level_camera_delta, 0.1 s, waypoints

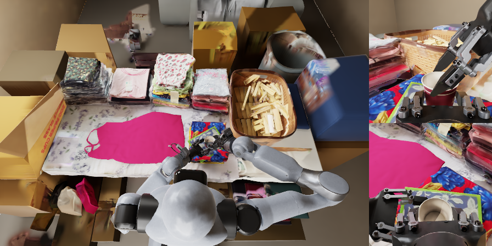R 162 1100 528, -40 77 50, 78 0 63, 61. L 168 1127 523, 75 29 59, 62 0 -79, 56. Camera 1323, 1 86 50, 100 -2 0

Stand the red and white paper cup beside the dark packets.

R499500500500500500519 L500501500500500500490
